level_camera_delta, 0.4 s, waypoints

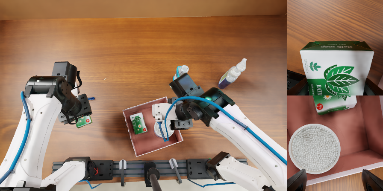R 103 649 125, -29 96 2, -8 -4 100, 64. L -227 640 130, -1 100 -6, 93 4 38, 50. Camera 787, 0 95 30, 100 0 0

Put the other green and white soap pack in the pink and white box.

R520462537508535516499 L610487501504500505486
